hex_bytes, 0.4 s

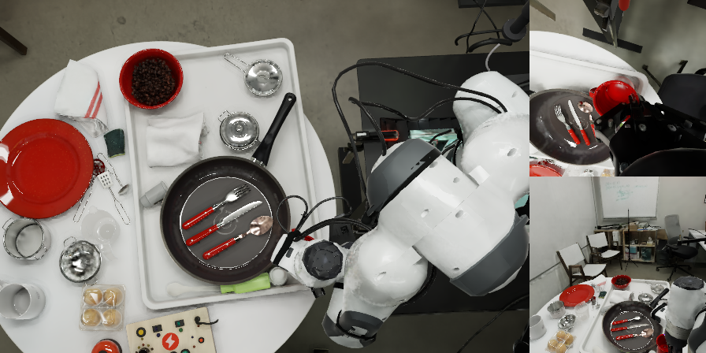R 97 1414 90, -1 100 1, 33 2 -94, 7. Camera 1497, 0 98 22, 100 0 0

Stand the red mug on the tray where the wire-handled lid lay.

80B67162081980A7FBFF6
